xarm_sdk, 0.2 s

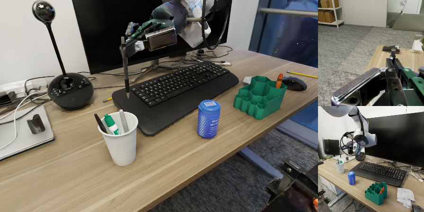R 611 331 262, -36 90 -23, 93 37 0, 7. Camera 252 455 368, 75 -39 -54, -48 -87 -4
arm.set_servo_cartesian([611.3, 331.3, 262.5, -180.0, -76.5, 111.7])
arm.set_gripper_position(69)

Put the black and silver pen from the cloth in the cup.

arm.set_servo_cartesian([624.3, 344.7, 255.4, -178.9, -77.6, 108.2])
arm.set_gripper_position(0)
